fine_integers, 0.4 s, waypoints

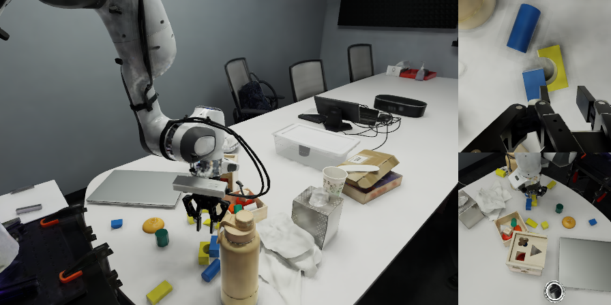R 479 -109 88, -17 -11 -98, -58 81 1, 36. Camera 126 -650 646, 57 69 -44, 77 -64 -1
47858,-10883,8752,9001,-28017,749,3603

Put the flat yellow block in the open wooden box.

32121,-14957,6760,2299,-27439,432,3625
